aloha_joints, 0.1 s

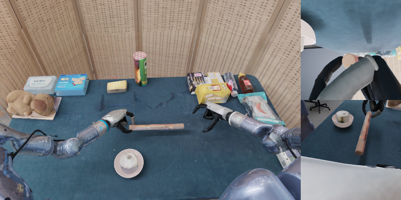R joints 33 -67 15 -77 -104 34 62, 426 -238 131, -24 80 -55, 95 32 5, 91, tips -34 80 129, -50 158 131, -43 84 83, -61 79 76, -73 80 61. L joints -47 -89 -19 -87 50 37 10, 420 55 93, -19 -81 -56, 97 -23 0, 25, tips 14 97 114, 34 124 140, 29 76 82, 46 81 73, 59 83 56. Camera -68 -23 851, 65 0 -76, -1 -100 0
[-0.829, -1.561, -0.337, -1.520, 0.879, 0.646, 0.182, 0.25, 0.014, 0.097, 0.114, 0.034, 0.124, 0.140, 0.029, 0.076, 0.082, 0.046, 0.081, 0.073, 0.059, 0.083, 0.056, 0.580, -1.174, 0.257, -1.347, -1.809, 0.587, 1.085, 0.94, -0.034, 0.080, 0.129, -0.050, 0.158, 0.131, -0.043, 0.084, 0.083, -0.061, 0.079, 0.076, -0.073, 0.080, 0.061]

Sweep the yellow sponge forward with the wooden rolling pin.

[-0.862, -1.484, -0.319, -1.564, 0.765, 0.679, 0.264, 0.00, 0.014, 0.097, 0.115, 0.034, 0.125, 0.140, 0.029, 0.076, 0.082, 0.046, 0.081, 0.073, 0.059, 0.083, 0.056, 0.580, -1.174, 0.257, -1.347, -1.809, 0.587, 1.085, 1.00, -0.033, 0.081, 0.129, -0.050, 0.157, 0.131, -0.043, 0.084, 0.083, -0.061, 0.079, 0.076, -0.073, 0.080, 0.061]
